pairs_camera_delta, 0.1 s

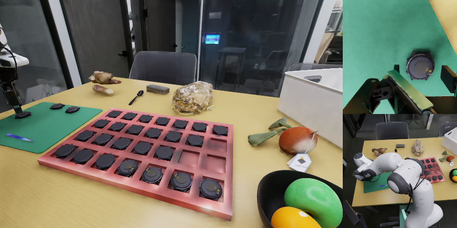R -609 -23 676, -5 88 47, -65 -39 66, 60. Camera 330, -2 -88 -47

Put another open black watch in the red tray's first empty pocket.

position x=+2 y=+4 z=+7 rotation rx=-0.4 ry=+2.6 rz=-2.6
